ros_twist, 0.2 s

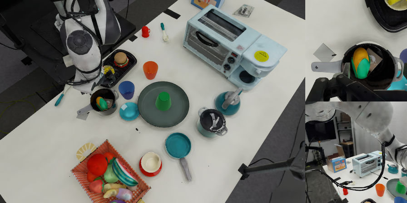R 468 -219 138, -16 5 -99, 35 94 -1, 85. Camera 926 -401 880, -29 35 -89, 76 66 1

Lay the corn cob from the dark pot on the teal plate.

twist: {linear: {x: 0.020, y: -0.034, z: 0.004}, angular: {x: -0.02, y: -0.03, z: 0.08}}
gripper: {position: 0.086}
